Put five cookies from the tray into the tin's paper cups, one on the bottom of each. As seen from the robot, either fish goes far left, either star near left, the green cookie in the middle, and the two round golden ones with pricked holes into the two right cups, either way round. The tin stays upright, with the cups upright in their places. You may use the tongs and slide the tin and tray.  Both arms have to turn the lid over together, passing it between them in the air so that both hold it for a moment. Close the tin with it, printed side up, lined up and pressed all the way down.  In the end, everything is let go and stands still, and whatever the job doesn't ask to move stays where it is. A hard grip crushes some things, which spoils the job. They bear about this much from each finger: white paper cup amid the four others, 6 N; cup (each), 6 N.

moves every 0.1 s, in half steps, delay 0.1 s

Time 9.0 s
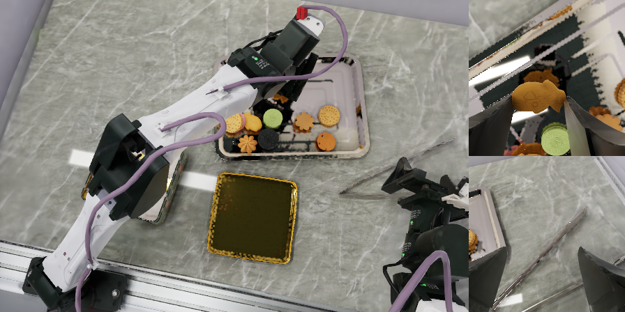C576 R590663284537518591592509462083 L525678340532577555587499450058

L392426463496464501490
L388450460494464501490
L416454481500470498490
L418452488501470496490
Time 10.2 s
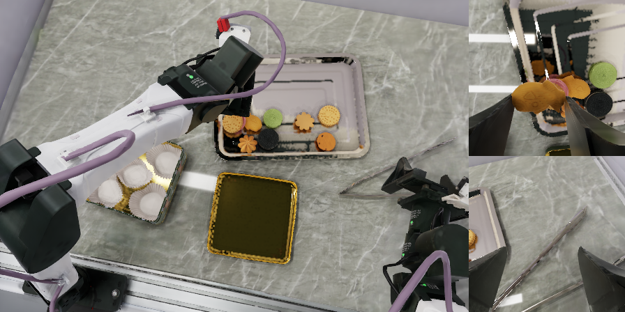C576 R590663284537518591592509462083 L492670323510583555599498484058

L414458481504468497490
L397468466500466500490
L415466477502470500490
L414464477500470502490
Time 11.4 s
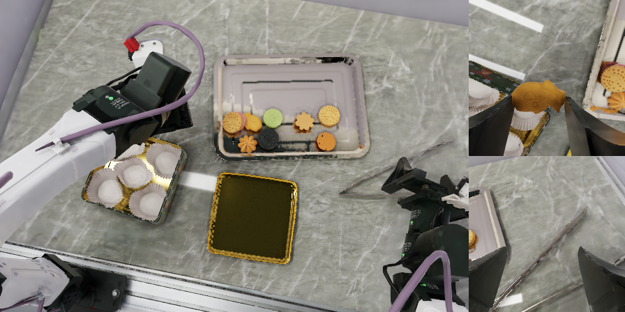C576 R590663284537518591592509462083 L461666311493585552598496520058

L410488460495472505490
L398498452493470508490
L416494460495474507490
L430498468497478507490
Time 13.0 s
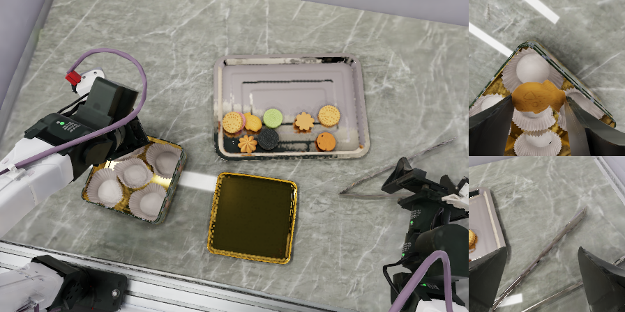C576 R590663284537518591592509462083 L440674300480588543591500541058

L482486500505494503490
L481486498505494503490
L481486496503494504490
L483488495503494504490
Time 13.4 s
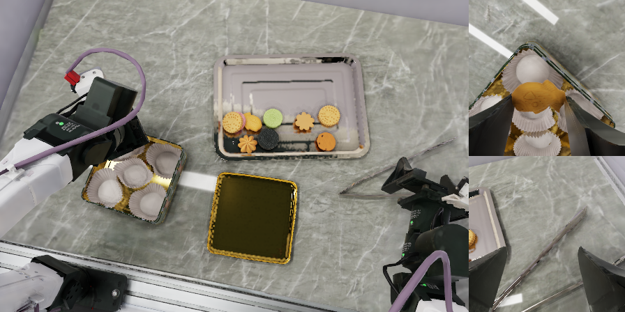C576 R590663284537518591592509462083 L439673301480588544591499542058

L485492497
L491500494
L494504493
L496504493
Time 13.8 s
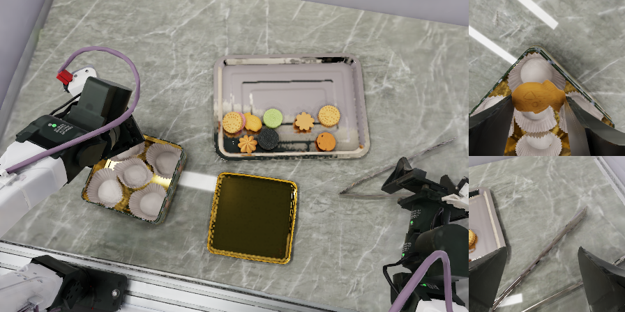C576 R590663284537518591592509462083 L438672301479587545590499544058

L499502494
hold
hold
hold
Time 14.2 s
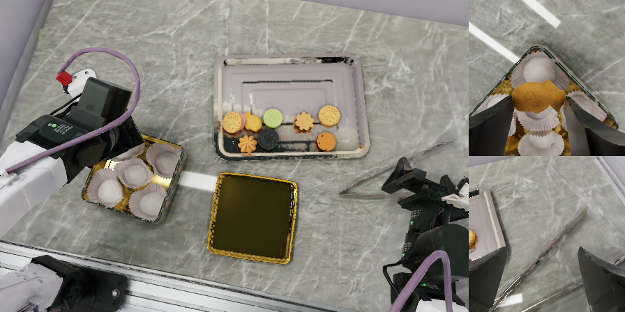C576 R590663284537518591592509462083 L437672300478587544590501544058

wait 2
L499512504
L497522507
L498536509
L500542512
L505544513
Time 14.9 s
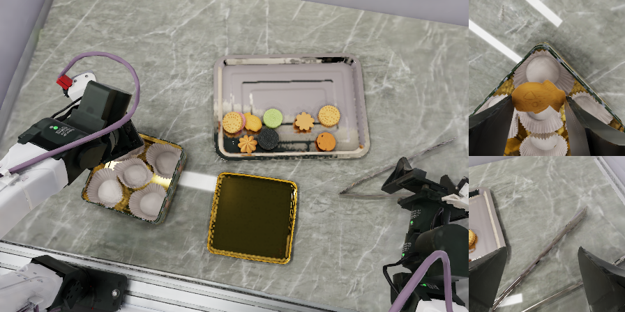C576 R590663284537518591592509462083 L436674299477587543589501545058

L505542515
L508534517505502497490
L508528519505502497490
L508522517505502497490
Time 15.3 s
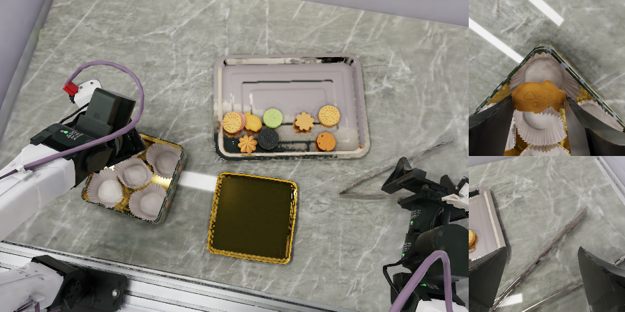C576 R590663284537518591592509462083 L436681299477588542589502545058

L506516517
L505512515
L505508513
L504508511
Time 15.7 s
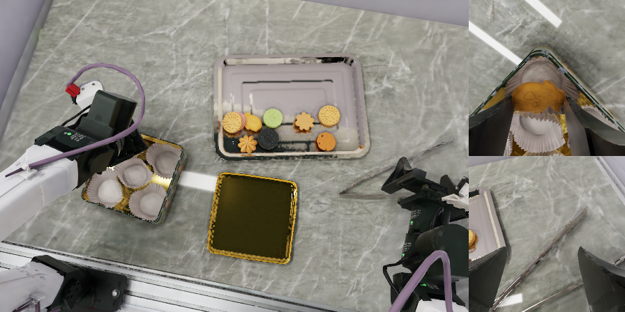C576 R590663284537518591592509462083 L436682300477587544589501545058

L504508509
L504508507502502500514
L503506505500502500505
L503504504
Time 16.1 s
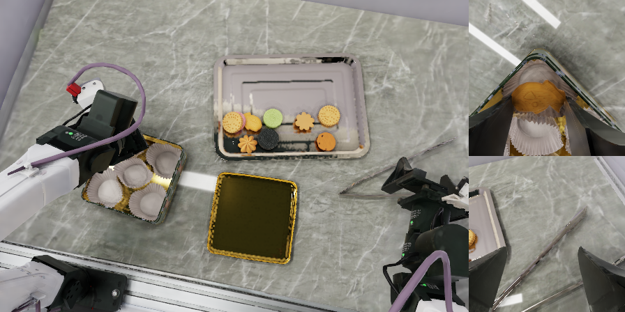C576 R590663284537518591592509462083 L436683301477587544589500545063

L503500504500502500495
hold
hold
hold
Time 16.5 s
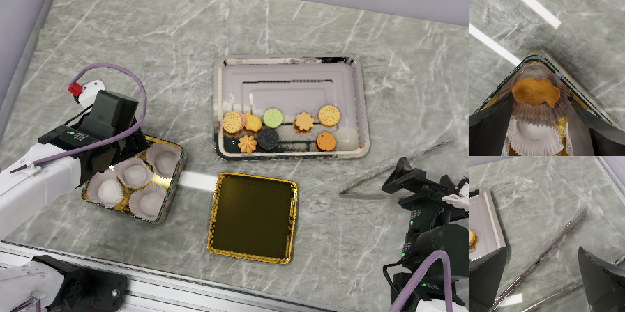C576 R590663284537518591592509462083 L437684301477587544590501544063

L502472498
L501448496
L511402492502506500500
L522360496504512497500
L547368498504520497500
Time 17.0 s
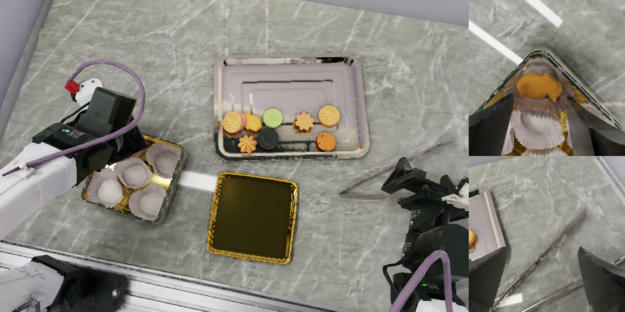C576 R590663284537518591592509462083 L436681300477587543590502544063

L566400492500526500500
L578442484493530504500
L555472480489522504500
L558486492491520504500
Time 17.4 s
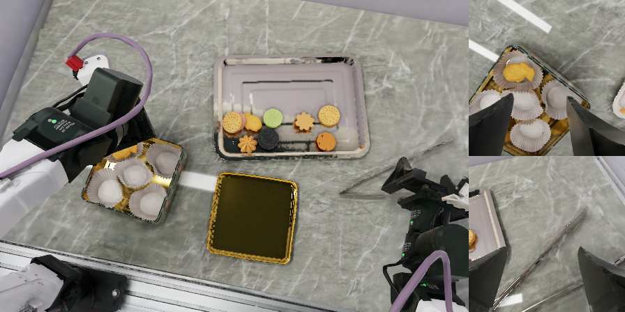C576 R590663284537518591592509462083 L446662303485585551594497533063

L567496498495522503500
L589498504498528500500
L581496506500524500500
L580492512502524498500
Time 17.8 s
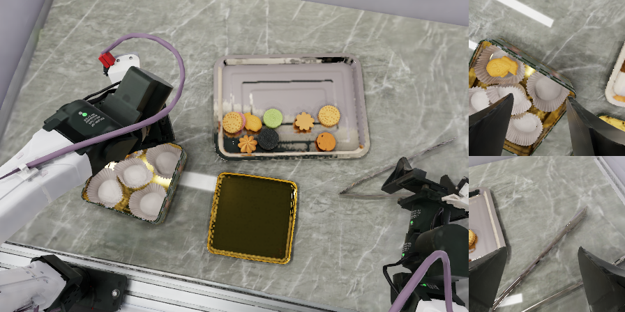C576 R590663284537518591592509462083 L456664302487586549597502522063

L586488521505524495500
L603490524505528493500
L590492518505524493500
L592492518505526493500
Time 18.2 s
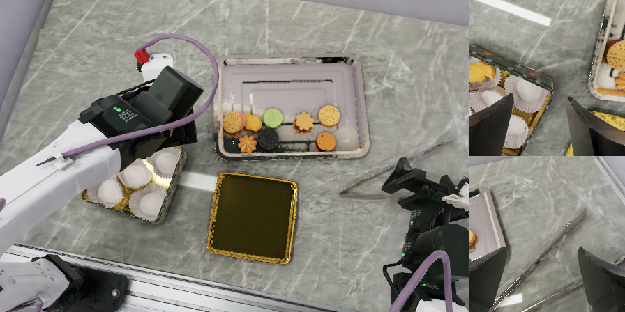C576 R590663284537518591592509462083 L467665304492587550599503511063

L593490517505526493500
L606490521505530493500
L593488517505526493500
L591490514505526493500
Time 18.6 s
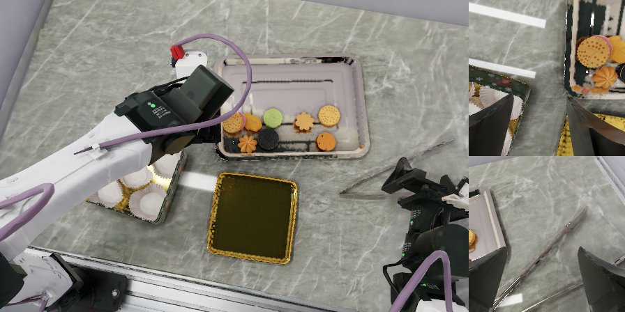C576 R590663284537518591592509462083 L478666307498586551600503499063

L593490515505528493500
L608490518504532491500
L595490513502528491500
L594492511503528493500
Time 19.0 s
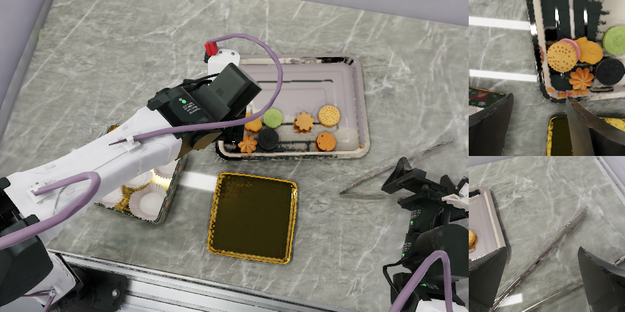C576 R590663284537518591592509462083 L490668309505586551599502487063

L594490511503528493500
L609490514503532493500
L591490508503526493500
L591494504501528494500
